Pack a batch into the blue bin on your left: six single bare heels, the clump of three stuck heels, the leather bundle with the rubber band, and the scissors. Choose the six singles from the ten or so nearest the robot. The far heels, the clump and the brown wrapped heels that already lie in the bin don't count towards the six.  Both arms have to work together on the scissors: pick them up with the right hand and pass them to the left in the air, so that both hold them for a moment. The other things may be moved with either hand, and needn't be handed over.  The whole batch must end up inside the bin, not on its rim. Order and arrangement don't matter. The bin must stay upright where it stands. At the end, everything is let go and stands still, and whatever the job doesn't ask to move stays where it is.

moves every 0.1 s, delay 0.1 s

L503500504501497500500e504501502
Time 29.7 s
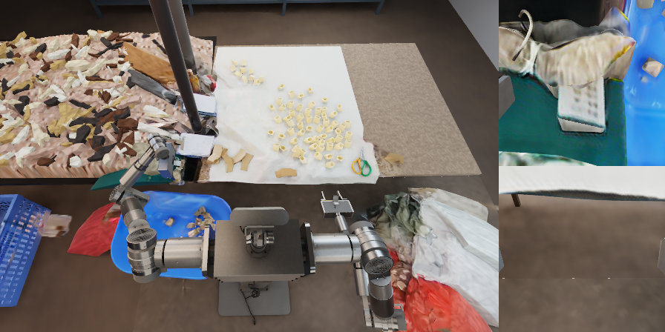C561 R602826385499539592600498502080e614797235 L390793401501600500503500400080e344762356

L510500518502491498500e514504508
L522501533503482496500e528508515
L534502544504474495500e542511521
L544502549504470494500e554512524
L551503550503467494500e563510524
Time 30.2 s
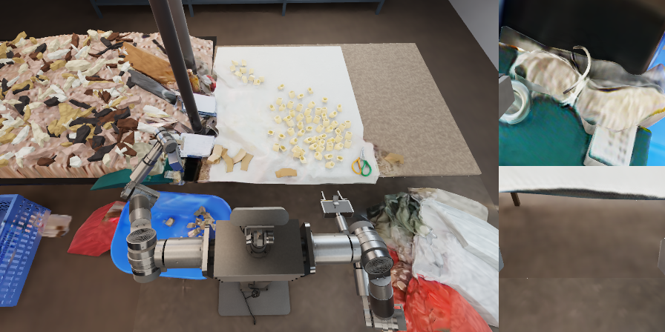C561 R602826385499539592600498502080e614797235 L399795415505600506535504406080e356765362

L556504546502466494500e569507522
L559504539500467495500e572503518
L559504531499469496500e571499514
L557503523499473497500e566496510
L550502515499479498500e556494506
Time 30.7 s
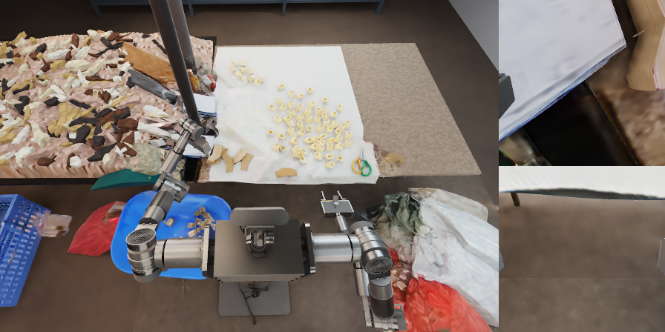C561 R602826385499539592600498502080e614797235 L425798437506599512584501446080e388768371

L539501508499485499500e543493503
L524499504499492500500e527495501
L510498502e512496501
L503497501
L499498501
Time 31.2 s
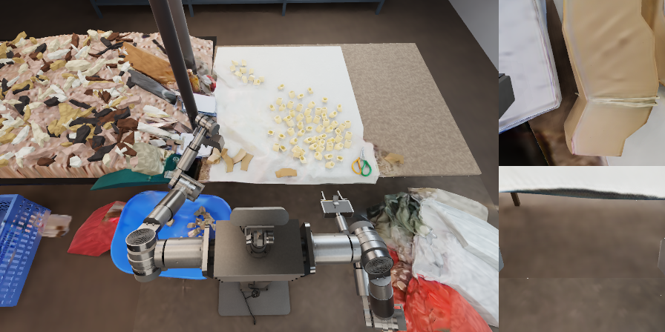C561 R602826385499539592600498502080e614797235 L439799440506599511593499463080e404766373

L499498501
L499498501
L499498501
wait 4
L502503495500499500495
L503506490500498500495
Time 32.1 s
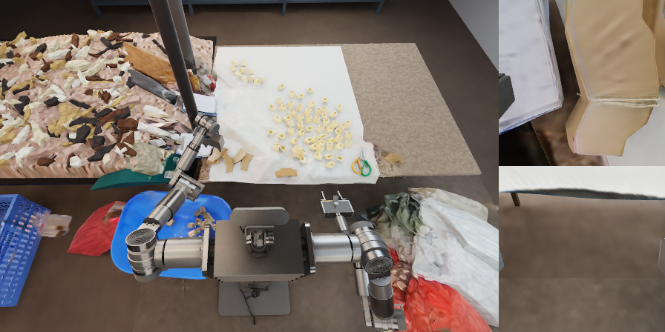C561 R602826385499539592600498502080e614797235 L439799441505599512593499464079e404767373

L504507488500498500500
L505507487500498500500e493510496
L504507489500498500500e490507497
L500510496
L500513500
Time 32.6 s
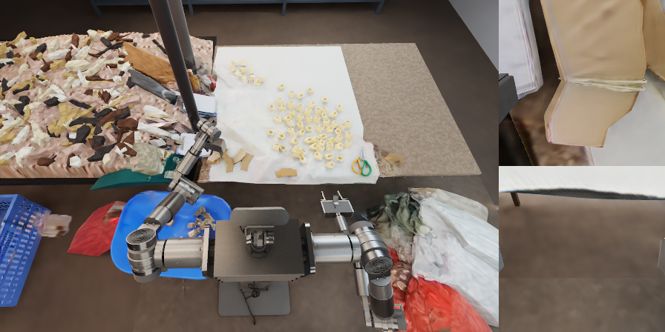C561 R602826385499539592600498502080e614797235 L441802435505599512594500467077e403771371

L500515501
L500515501
L500513500e489502500
L500510500e488500501
L497505501500500501460
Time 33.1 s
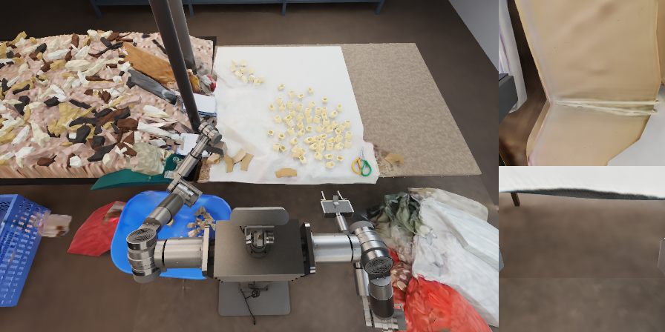C561 R602826385499539592600498502080e614797235 L442808436505599512595499468076e401773369

L499502500500500500460
L498501500500500501460
L499499499500500501460
L499499499500500501460
L500500500500500500460
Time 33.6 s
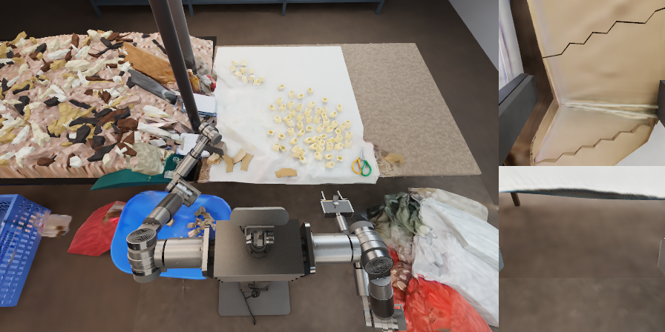C561 R602826385499539592600498502080e614797235 L442808436505599513595499468056e400772370

L500488500
L500476500
L500459500
L501445501501501500460
L502463503501501499460e499476512
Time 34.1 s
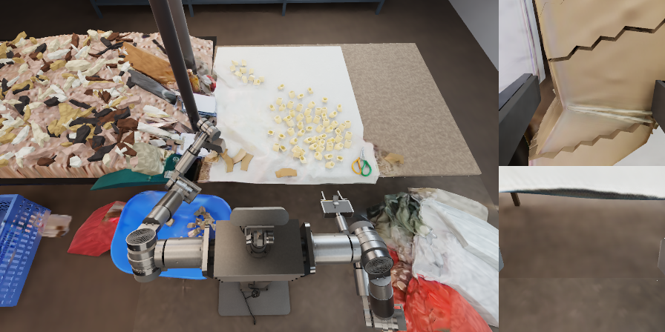C561 R602826385499539592600498502080e614797235 L440797435504599511595500468053e400768372

L502487503501500499460e496489505
hold
hold
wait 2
L498499500500501500490e497499500
L495497500501505500490e489497501
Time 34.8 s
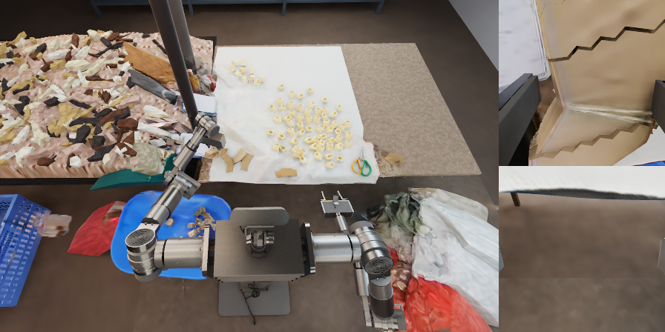C561 R602826385499539592600498502080e614797235 L441790436505599512594499467053e399762375

L489494501503510500490e477495502
L482492500504515501490e465492503
L477491496504518502490e455488502
L473492489503522502490e447484500
L469494481501525503490e441480496
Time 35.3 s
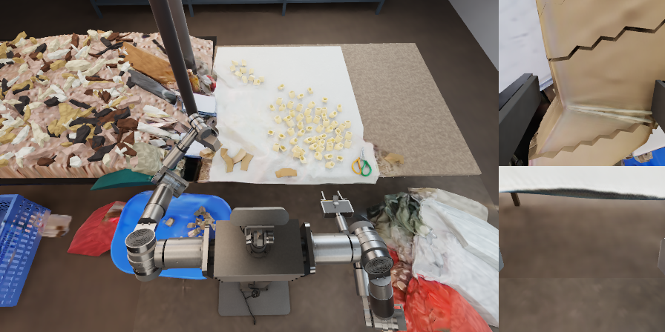C561 R602826385499539592600498502080e614797235 L435788433508599514583501444053e384758375

L464497472499526504490e437476492
L462501462497527503490e434474486
L459504451495527503490e434471481
L457506441492526503490e436469476
L457507432489525502490e441468472
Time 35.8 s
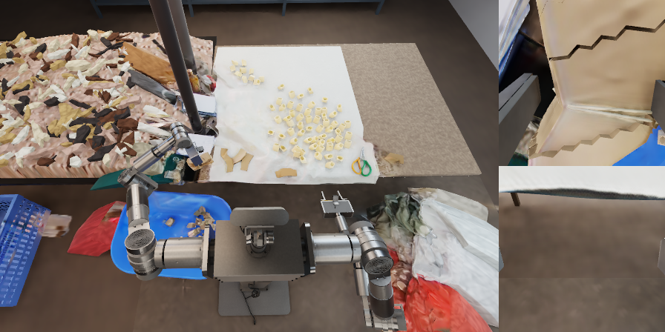C561 R602826385499539592600498502080e614797235 L420788412511599503543498410053e353745369

L459507427487522501490e446468469
L462505426486519499490e451469467
L466502428486516498490e458472466
L471499434487512498490e465476468
L478497444489508497490e473480473
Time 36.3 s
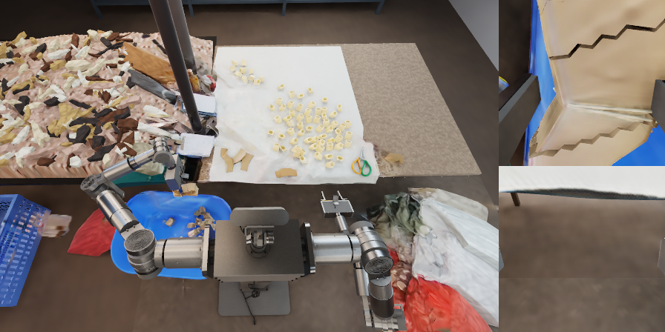C561 R602826385499539592600498502080e614797235 L404790373510596474506474404053e330731354

L484497458492505497490e480485478
L490498475495503499490e489491487
L496499491e496496496
hold
hold
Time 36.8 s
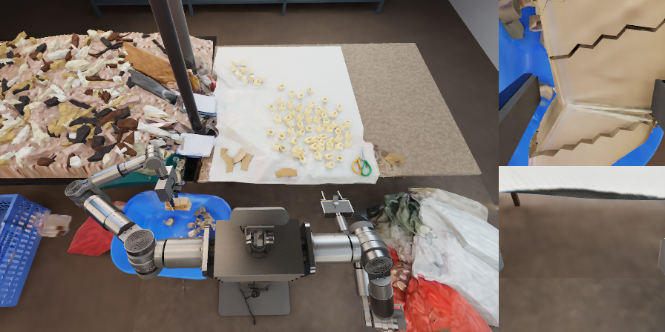C561 R602826385499539592600498502080e614797235 L398789358511593464498464407053e322725345

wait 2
L500503499500500499490e498501497
L501511498499498497490e494505492
L500522495497495494490e489510485
L498534493497493492490e484513477
L494544490497491491490e481514470
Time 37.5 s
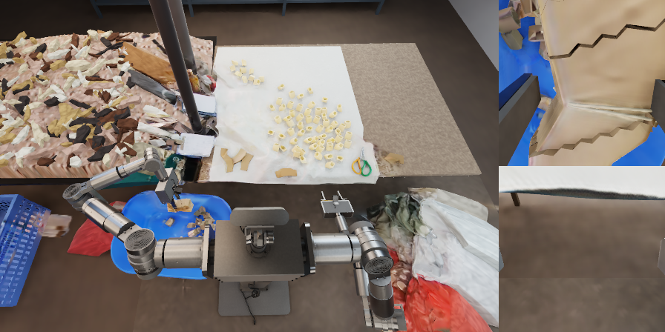C561 R602826385499539592600498502080e614797235 L400795357519591463499463407053e319727341

L489550487496490492490e480512465
L482556483497489493490e480507462
L474559480499489495490e480500459
L463560475500490497490e482492459
L455559470502492500490e485485463
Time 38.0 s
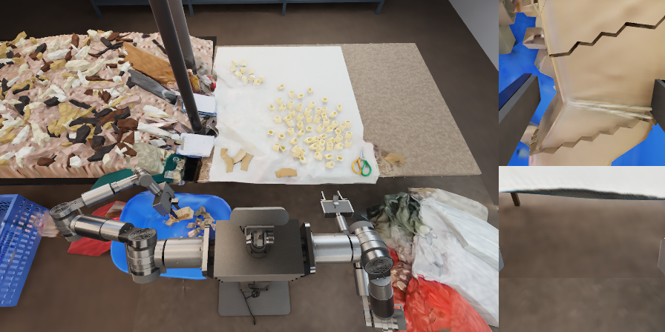C561 R602826385499539592600498502080e614797235 L393821352539587468508462408053e310730324

L448556465503494503490e488478468
L444549461503497505490e492474476
L441541460503499507490e496471484
L442532460503502507490e499470491
L446524462503504507490e502471497
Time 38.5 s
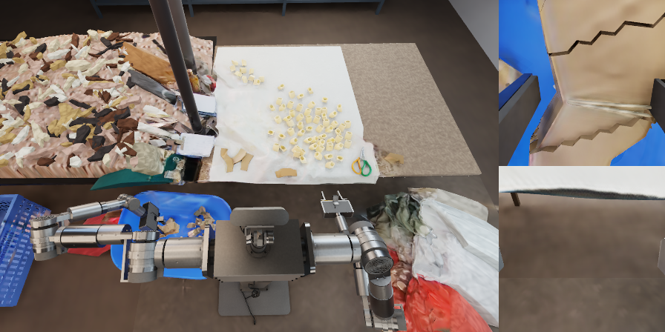C561 R602826385499539592600498502080e614797235 L368846337536591479515472405053e306719311

L452516468503505507490e503475502
L460511471501506506490e504479506
L471507478500505504490e504485507
L483504486500503502490e503491504
L493501493e501496502
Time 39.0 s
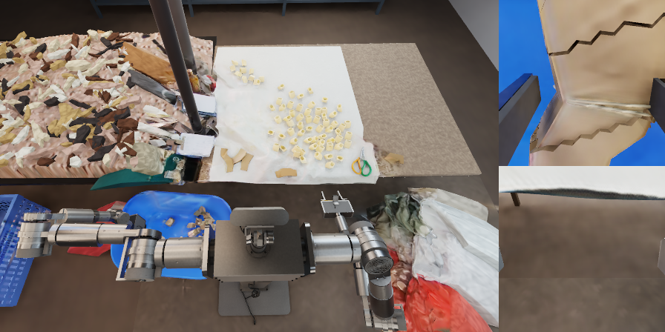C561 R602826385499539592600498502080e614797235 L349853324526595482509479403053e307709312

L498500498
hold
hold
hold
R501500501e504500501
R505500502498499502500e515499505
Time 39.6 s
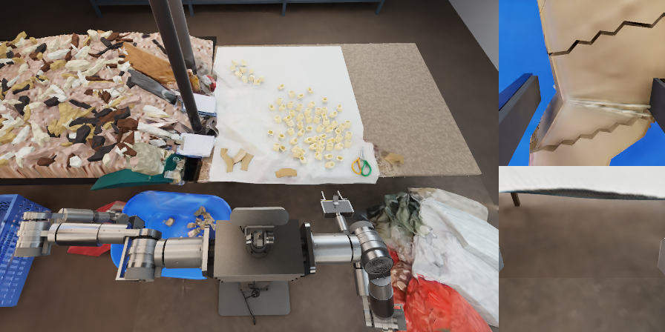C561 R602826385500539592600498501080e616797235 L348853323526595481509478403053e307708312

R509498504496498504500e529498510
R515496507495497505500e545495517
R519494509493497505500e556491523
R524491509491497504500e565484528
R527486508490497504500e570476533
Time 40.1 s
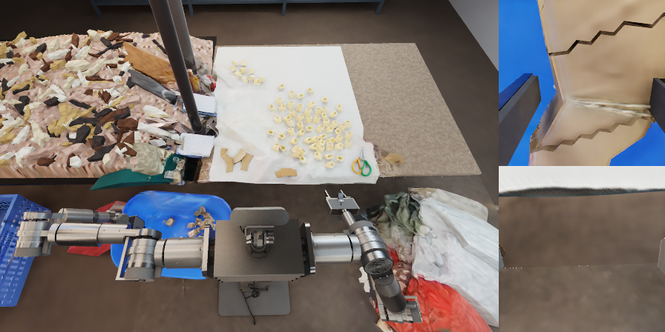C561 R608826387492549587600509504080e633793243 L348853323526595481509478403053e307708312

R530482506488499503500e571467536
R533478503486500501500e570458539
R535473501486502498500e565449540
R537470497486504496500e558442538
R537467494487505495500e550437534
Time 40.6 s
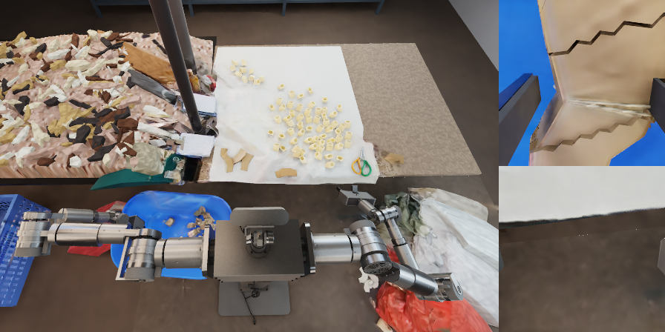C561 R623817387490569572599516499080e666775261 L348853323526595481509478403053e307708312

R537466491488506494500e541435530
R535466489489507493500e531437526
R532468488491508492500e523443522
R526471489493507492500e516451517
R519477491495506494500e510463512
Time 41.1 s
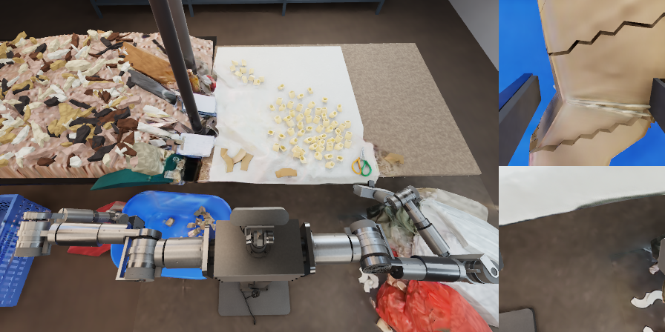C561 R639802381505583556598506483080e683747275 L348853323526595481509478403053e307708312

R513485496498504496500e505477506
R506493500e502490502
R502499500
hold
hold
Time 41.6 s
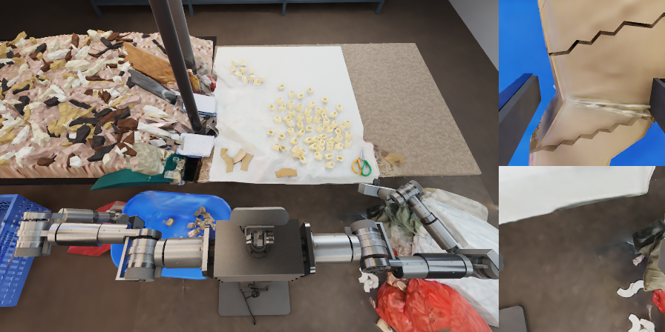C561 R643797380511584553598501479080e686738278 L348853323526595481509478403053e307708312

hold
hold
R504499501e499505499
R513500505500503499500e498513500
R523503508500506500500e497520502
R532502514500508499500e495529505
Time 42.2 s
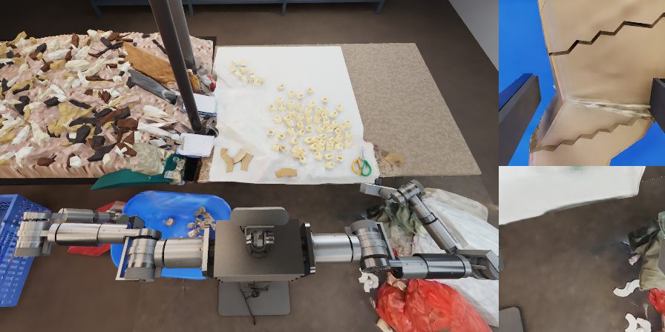C561 R647797381513584552597499477080e685741279 L348853323526595481509478403053e307708312

R536507514498510500500e493538511
R535508518498509501500e490544518
R531512520496509503500e486548526
R522517521494508505500e483549537
R510517526493505506500e480546547
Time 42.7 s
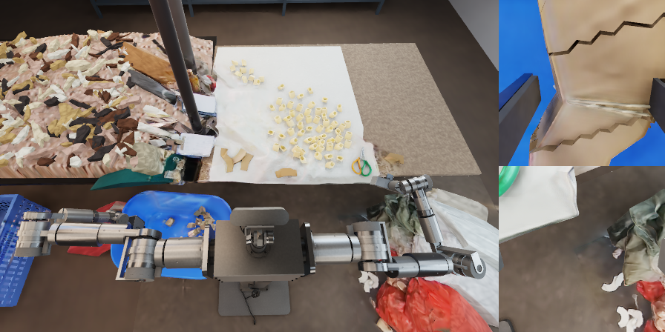C561 R666803387521588542592496462080e680760287 L348853323526595481509478403052e307708312

R498517528491502508500e477539556
R486513531490499508500e475531563
R477506534490496508500e473521568
R470498535490494508500e473511570
R466491534490493507500e473502568
